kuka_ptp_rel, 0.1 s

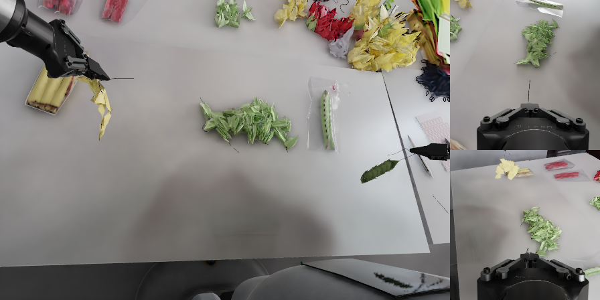R joints -121 27 101 121 41 -28 -74, 300 -291 276, 30 66 -68, 91 -41 0, 0. L joints -18 -13 43 -93 -32 26 78, 455 294 231, 11 -53 -84, -98 -21 0, 0. Camera 135 204 715, 34 -23 -91, -7 -97 22

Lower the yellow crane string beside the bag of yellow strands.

R: GRIP(0.0)
